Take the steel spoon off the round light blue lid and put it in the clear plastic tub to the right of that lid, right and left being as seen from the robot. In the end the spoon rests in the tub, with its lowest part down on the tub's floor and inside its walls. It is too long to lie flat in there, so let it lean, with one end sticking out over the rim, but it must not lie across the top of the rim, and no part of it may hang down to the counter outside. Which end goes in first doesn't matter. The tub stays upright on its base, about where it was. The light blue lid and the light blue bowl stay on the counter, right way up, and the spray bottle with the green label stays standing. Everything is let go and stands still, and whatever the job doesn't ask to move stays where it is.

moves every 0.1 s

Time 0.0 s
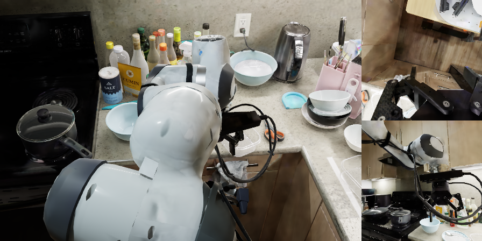C542 R523684409511598486406505465088e488591304

R498503512500495501500
R496505524500491501500
R493509545501483502500
R492512562501478503500
R490516579500473505500
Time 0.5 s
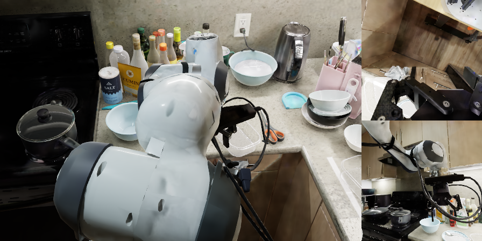C542 R520686419511599490414505450088e490589312

R490519589499470505500
R491522596499468505489
R492525598499467504489
R493527599499466504482
R494528599500466504490
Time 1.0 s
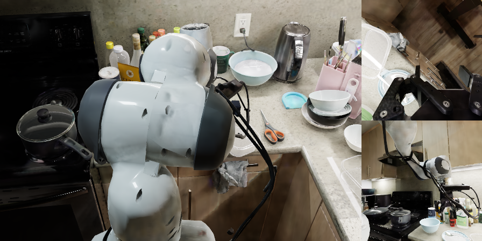C542 R513695450508599494441500419071e490587343

R494529599500466504483
R494531598501466504491
R493534598501466503484
R492537597501465503490
R491542595501465503484
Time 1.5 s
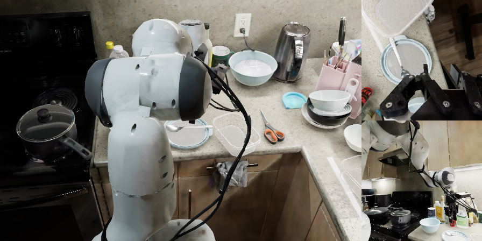C542 R508707481505600497481498402047e485596373

R492547593502465504491
R495550583502468505494
R497551574502471505500
R499544559502481504500
R500537548502489503500
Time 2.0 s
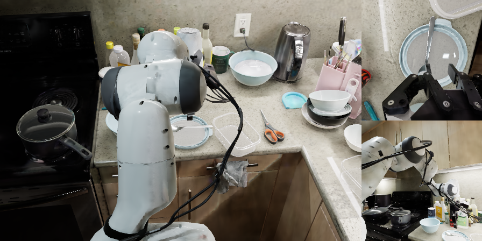C542 R505726504502600498516497401039e484613396

R500521534502494502500
R499507524502497502500
R499498516502498502500
R499493511502499502500
R499493508502499502500
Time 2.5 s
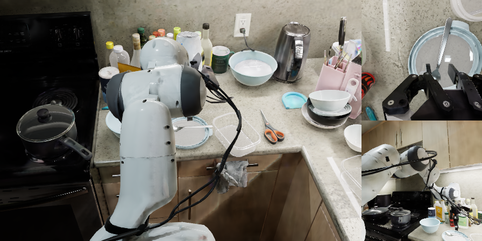C542 R505731510502600499519498402039e485620401

R499494506
R499496504
R500498502
hold
hold
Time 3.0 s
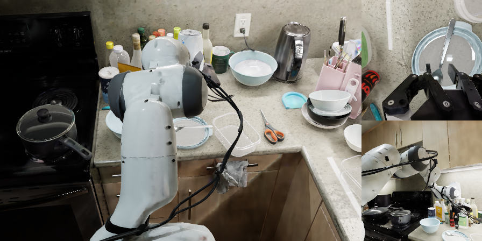C542 R505730511500600500520500402039e486620401

hold
hold
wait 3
R500506495500504500500
R501511490500509500500
R501519488500514500500
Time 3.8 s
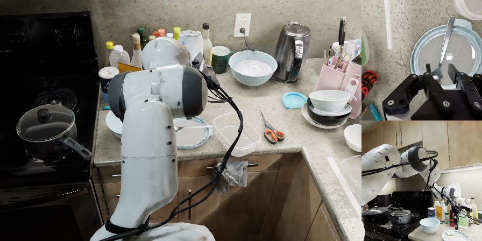C542 R504731510499600499517499401039e486620401

R503524487500517499500
R503528491501514498500
R503530495502510498500
R502527498502506498500
R502522499503504498500
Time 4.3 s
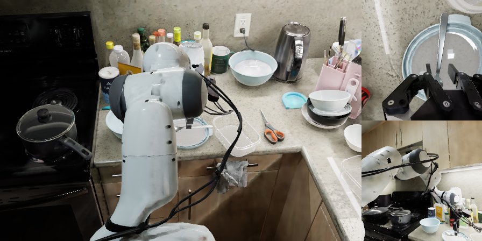C542 R505740507498600497506497400039e486623403

R501516500503504498500
R501510500503503498500
R500506500503503498500
R500504500503503498500
R500503500502503498500
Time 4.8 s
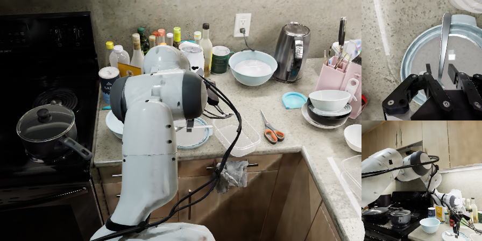C542 R505744507499600498506498400039e486625404

R500502500502503498500
R500502500502503498461
R500502500502503498461
R500502500502503498464
R500502499502502498475
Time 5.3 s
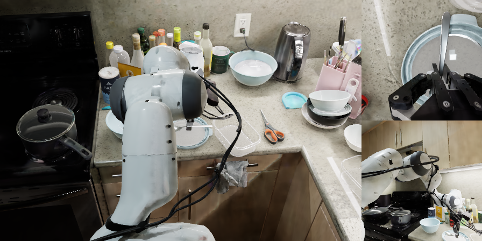C542 R505745508499600499504499400012e486625404

R500501498501501499485
R500500497501501499491
R498491497500500499491
R494483497500500499491
R494465499
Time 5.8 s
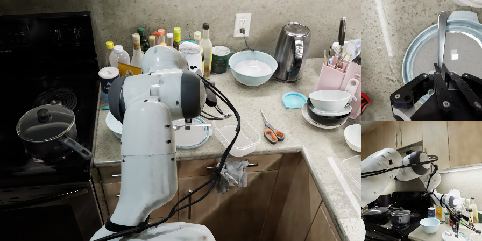C542 R504744508500600500503500400009e485623403

R496449500
R515436491498504496491
R533429481496509492491
R553438471494515489491
R564451464493518487491
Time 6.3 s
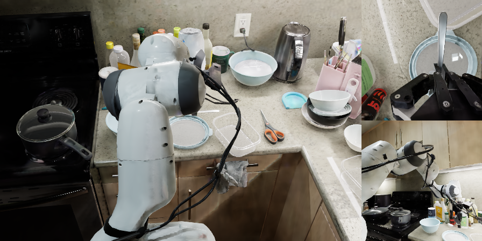C542 R513724507508600500492500400009e484616398

R570468460493519486491
R572480459493520485491
R572489459493520484491
R572493460493520484491
R565497464494519486491
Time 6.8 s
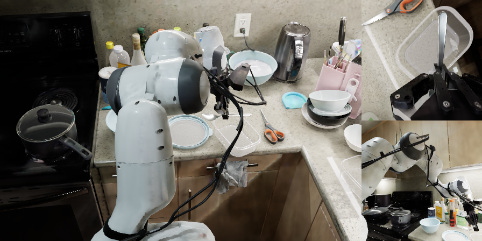C542 R542719493526596490467499406009e487612395

R560500468494517487491
R549502476494514489491
R540504482495511490491
R525502490496507493491
R514499496497504496491
